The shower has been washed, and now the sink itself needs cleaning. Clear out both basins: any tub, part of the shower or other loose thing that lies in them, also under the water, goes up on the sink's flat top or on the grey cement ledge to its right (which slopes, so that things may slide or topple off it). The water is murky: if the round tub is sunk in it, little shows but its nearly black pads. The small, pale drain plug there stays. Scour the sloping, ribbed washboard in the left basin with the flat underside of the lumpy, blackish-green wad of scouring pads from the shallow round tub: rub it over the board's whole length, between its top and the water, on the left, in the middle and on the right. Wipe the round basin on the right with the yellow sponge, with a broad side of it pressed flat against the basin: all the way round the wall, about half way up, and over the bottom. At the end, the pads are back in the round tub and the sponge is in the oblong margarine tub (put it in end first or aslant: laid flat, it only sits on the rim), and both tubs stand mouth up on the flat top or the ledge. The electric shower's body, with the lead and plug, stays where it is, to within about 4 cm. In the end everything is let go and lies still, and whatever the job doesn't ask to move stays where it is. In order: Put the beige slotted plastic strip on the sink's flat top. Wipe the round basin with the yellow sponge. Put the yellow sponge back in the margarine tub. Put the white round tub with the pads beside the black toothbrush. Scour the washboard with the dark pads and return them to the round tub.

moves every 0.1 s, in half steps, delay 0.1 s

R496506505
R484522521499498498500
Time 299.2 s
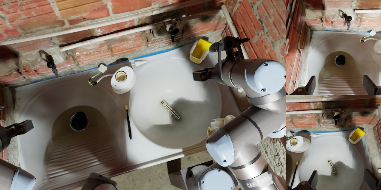C571 R555688341486588545596501529087 L396690288488589543595498531088

R465548544495494495500
R445586572492492492500
R426626596489488489500
R411670614485484486500
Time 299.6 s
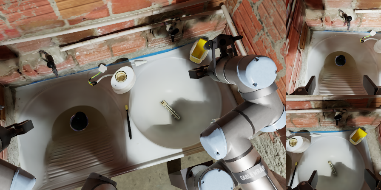C571 R550694347487590543595500531087 L396690288488589543595498531088

R402716624481482485500
R424680597485484488500
R425712593483484487500
R431748585481480485500
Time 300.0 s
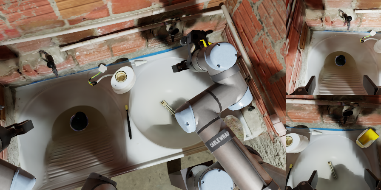C571 R539717360489593536593496538087 L396690288488589543595498531088

R447704564485484488500
R451746557481482486500
R460780541479480484500
R472730528483484487500
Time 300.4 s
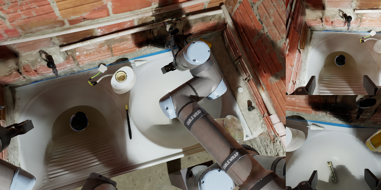C571 R532745369492596528589494545087 L396690288488589543595498531088

R480766511481482486500
R494790490479478486500
R500734485482482489500
R514758464480480488500
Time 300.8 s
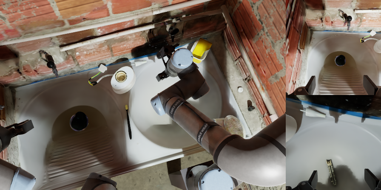C571 R530777371496598520585493552087 L396690288488589543595498531088

R528766441478480488500
R527712447482484491500
R538720430480484490500
R548716414480482490500
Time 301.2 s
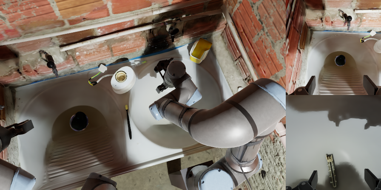C571 R532806365499599512580494559087 L396690288488589543595498531088

R558718400480482490500
R563706391480482490500
R564678393481484493500
R557642406485488494500
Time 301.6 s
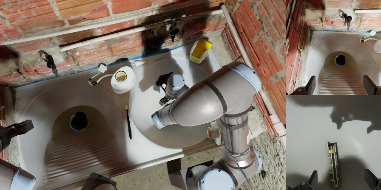C571 R539831354503600504576496565087 L396690288488589543595498531088

R545602427489490495500
R530564452493494496500
R518536472494496498500
R509520484
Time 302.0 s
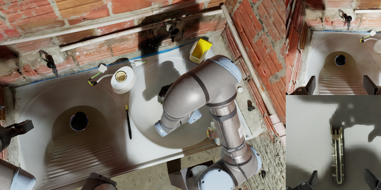C571 R544843346505600499573497568087 L396690288488589543595498531088

R505510491
R504506495
R503504497
hold
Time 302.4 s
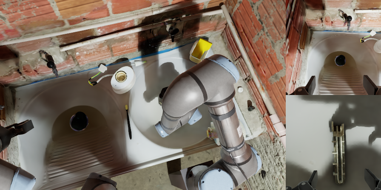C571 R544844345504600498573498569087 L396690288488589543595498531088

hold
hold
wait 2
R494508507502500501464
R489518511502500501464
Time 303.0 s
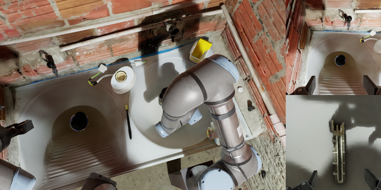C571 R544844344504600498573498569087 L396690288488589543595498531088

R485526517502500501464
R480532521
R479536523501500498479
R479534523501500498494
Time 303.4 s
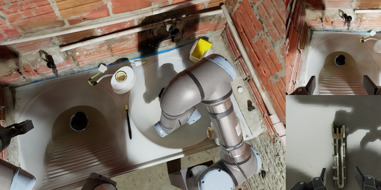C571 R543847346504600499573498569055 L396690288488589543595498531088

R485538519
R488540513
R493540511
R494540507
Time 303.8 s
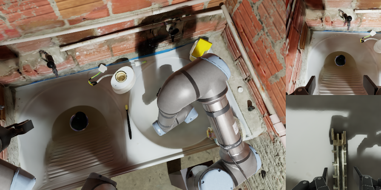C571 R541852348505600499573497569051 L396690288488589543595498531088

R496536505
R496528505
R497524503
R497518503
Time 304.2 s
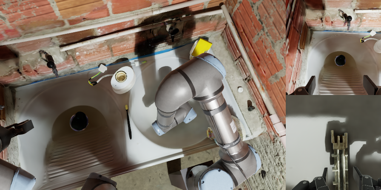C571 R541856349505600499573497569051 L396690288488589543595498531088

R499512502
R499508502
R499504502500500500460
R499502502500500500460
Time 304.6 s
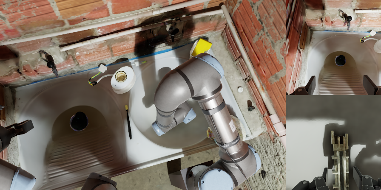C571 R541858349505600499573497569051 L396690288488589543595498531088

R499502502500500500460
hold
R500500500500500500463
R500500500500500500469
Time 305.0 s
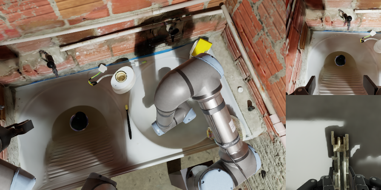C571 R540858349505600499573497569031 L396690288488589543595498531088

R500500500500500500469
R500500500500500500469
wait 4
R500488500
R500476500
R500464500
R500454500
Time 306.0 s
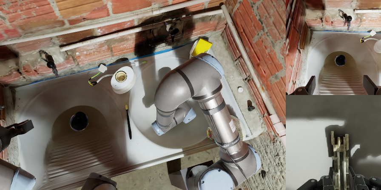C571 R540857349505600498573497569031 L396690288488589543595498531088

R500450500
R500460500
R500472500
R499482502
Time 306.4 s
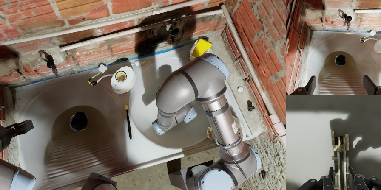C571 R540852349505600498573497569031 L396690288488589543595498531088

R499490502
R499494502
hold
hold
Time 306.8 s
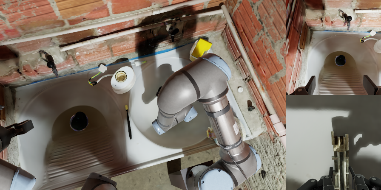C571 R540850349505600499573497569031 L396690288488589543595498531088

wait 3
R506490508500502500490
R529456529503508497490
R566404555506516493490
R609346580511524489490
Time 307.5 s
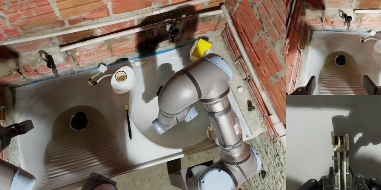C571 R542847351506600499574497567031 L396690288488589543595498531088

R652296587514530485490
R630328569511524489490
R655312555512526487490
R665308535510526486490
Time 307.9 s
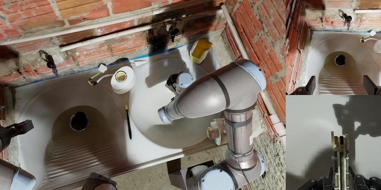C571 R558826361511599503580489558031 L396690288488589543595498531088

R631350521508522488490
R630356509508520488490
R604386499505516491490
R574420495504512493490
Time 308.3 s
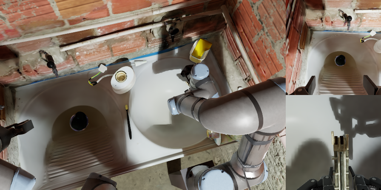C571 R575807364516598506585483550031 L396690288488589543595498531088

R547450496501508496490
R526472497
R513486497
R506492500
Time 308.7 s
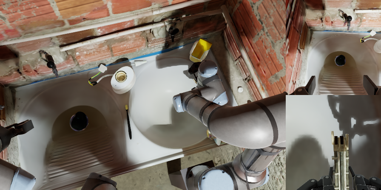C571 R580801363518598505586481547031 L396690288488589543595498531088

R502496501
hold
hold
R512494518502502499490
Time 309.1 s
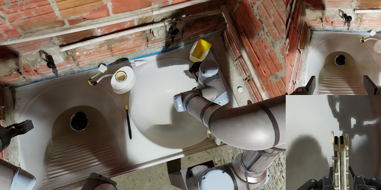C571 R581801363518598505586481547031 L396690288488589543595498531088

R548478561505510495490
R600456612509520490490
R651436651512528485490
R682426662513532483490
R649440624510526486490
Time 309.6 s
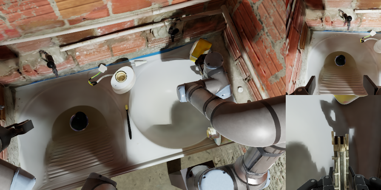C571 R590796375522597508589477540031 L396690288488589543595498531088

R626452594507522489490
R580470555504514493490
R549484532501508496490
R527494516
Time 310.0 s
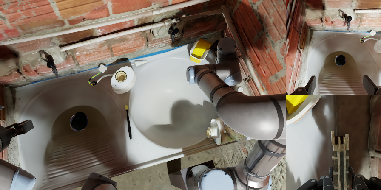C571 R607788388528596509591471530031 L396690288488589543595498531088

R512500508
R505504504
R502504501
R500504500
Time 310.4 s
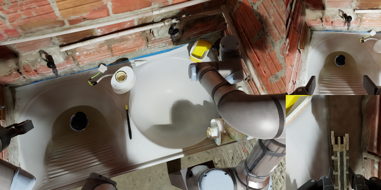C571 R609788389528595509591470529031 L396690288488589543595498531088

hold
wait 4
R506510502
R512520503
R515530504
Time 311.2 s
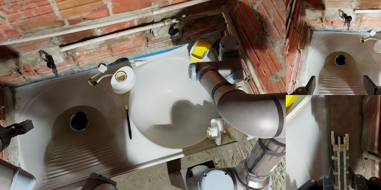C571 R609789389528596508591470530031 L396690288488589543595498531088

R521538506
R517532505
R512526503
R508518502
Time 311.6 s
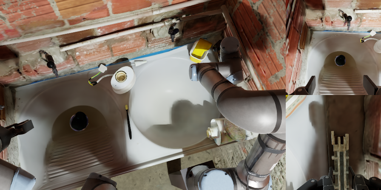C571 R611793390529595508591470530031 L396690288488589543595498531088

R504512501
R502506501
R502504501500500500514
R500502500500500500514
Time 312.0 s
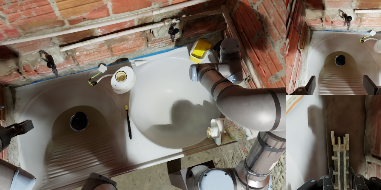C571 R611794390529595508591470530031 L396690288488589543595498531088

R500502500500500500514
R500500500500500500514
R500500500500500500511
hold
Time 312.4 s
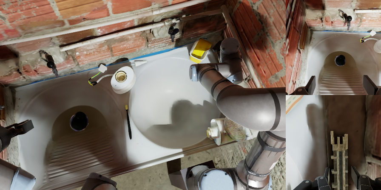C571 R612795390529595508591470530045 L396690288488589543595498531088

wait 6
R494488498
R488478497
R485468496
R479460494
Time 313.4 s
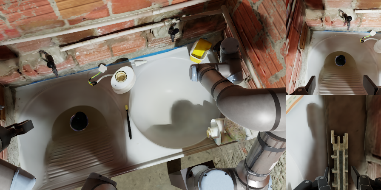C571 R611793390529596508591470530045 L396690288488589543595498531088

R483464495
R477466494502500501540
R473470493502500501540
R467470491502500501540
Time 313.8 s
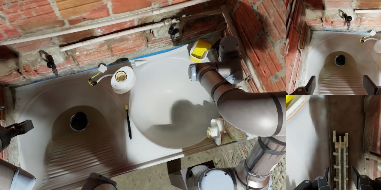C571 R609789389528596508591470530045 L396690288488589543595498531088

R463470490500500500539
R471476492500500500525
R479482494501500498510
R488488499
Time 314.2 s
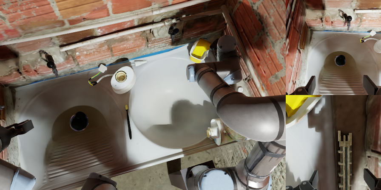C571 R605787388528596508591471530085 L396690288488589543595498531088

R494492500
R498494501
R498496501
hold
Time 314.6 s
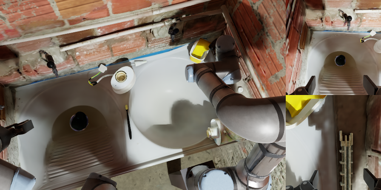C571 R604786388529595508591470530085 L396690288488589543595498531088

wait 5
R499500504500494500500
R498500508500488500500
R494500513501480498500
R493500519499472496500
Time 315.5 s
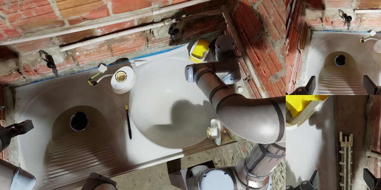C571 R604785388529595510590469532085 L396690288488589543595498531088

R489500526500462494500
R486500529498454491500
R482500535497446489500
R481500538498440485500
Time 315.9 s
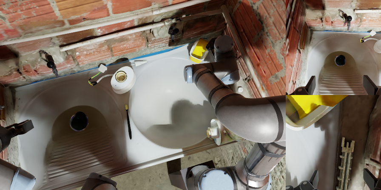C571 R603785391530595514584467544085 L396690288488589543595498531088

R478498544497434482500
R475498545497428481500
R472496548496422478500
R470494548497420474500
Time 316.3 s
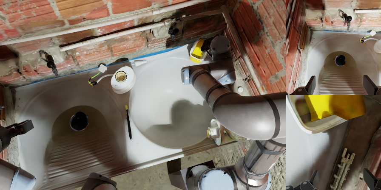C571 R600784397531592522564462567085 L396690288488589543595498531088

R470492550495416472500
R468490549496414468500
R465488551495414465500
R464486548495412464500
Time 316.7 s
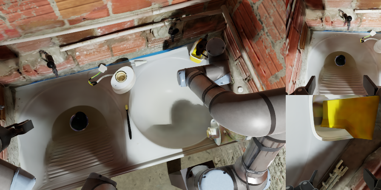C571 R596783403532589532531458585085 L396690288488589543595498531088

R464486548494414461500
R463484546495414457500
R463482544494416455500
R462482541494418455500
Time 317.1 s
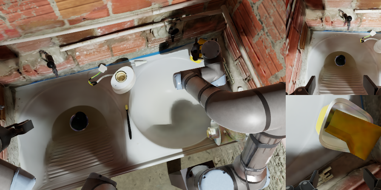C571 R592780409533584543492457590085 L396690288488589543595498531088

R462480539494420453500
R463480536494424453500
R464480534494428453500
R465480530494432453500
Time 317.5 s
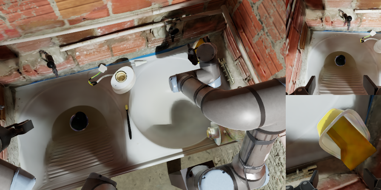C571 R587778414533579552455464582085 L396690288488589543595498531088

R468482526494436453500
R469482523496442455500
R472484519495446457500
R474484518496452462500
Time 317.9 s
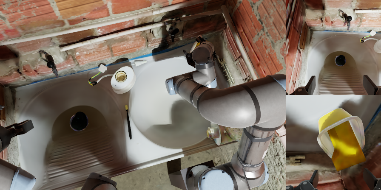C571 R583775417533573560430477567085 L396690288488589543595498531088

R477486515497458464500
R480488513496464468500
R483490510497470472500
R486494506498476479500
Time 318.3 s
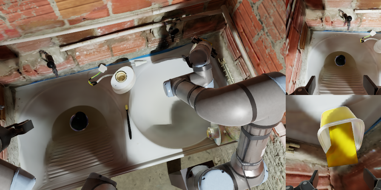C571 R580773419533569564417489554085 L396690288488589543595498531088

R490496506498482485500
R493500502499490489500
R498502501500494494500
hold
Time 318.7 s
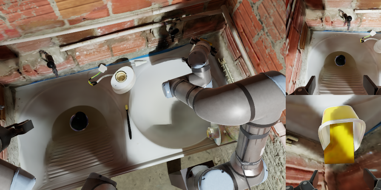C571 R579772420532567566413494548085 L396690288488589543595498531088

hold
hold
hold
hold
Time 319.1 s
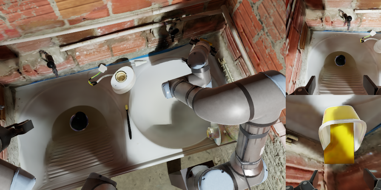C571 R579772420533567567412495548085 L396690288488589543595498531088

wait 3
R502508507
R505518512
R507528519502500501500
R510532524
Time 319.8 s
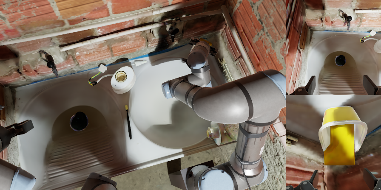C571 R580774420533567566412495548085 L396690288488589543595498531088

R512536526504498499500
R511538528506498500500
R511538528506498500500
R511538528
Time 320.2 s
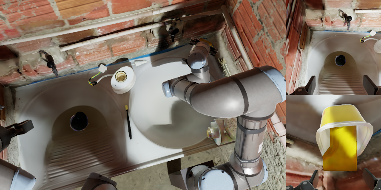C571 R581778423532566568412495547085 L396690288488589543595498531088

R512534526
R513532526
R511522522
R506514514
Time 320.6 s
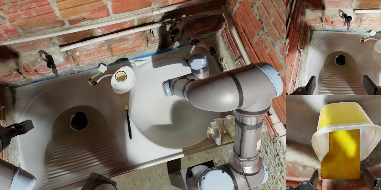C571 R582783426532565569412494547085 L396690288488589543595498531088

R504508509502500501460
R503502505502500501460
R501500502502500501460
hold
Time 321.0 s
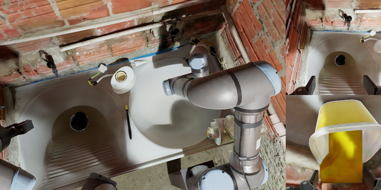C571 R583783427532565569412494547070 L396690288488589543595498531088

R499500502500500500460
R499500502500500500460
R499500502500500500460
R500500500500500500460
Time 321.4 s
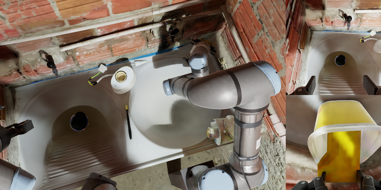C571 R583783428532565569412493547055 L396690288488589543595498531088

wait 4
R497490495
R496478491
R494466486
R491460487
R493456488498500501490
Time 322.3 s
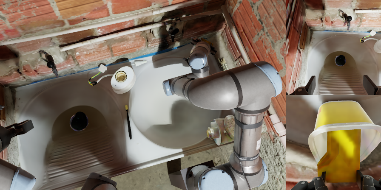C571 R582782427532565569412494547054 L396690288488589543595498531088

R492454490493500504490
R494452490490500506490
R492450490488500507490
R494448490488500507490
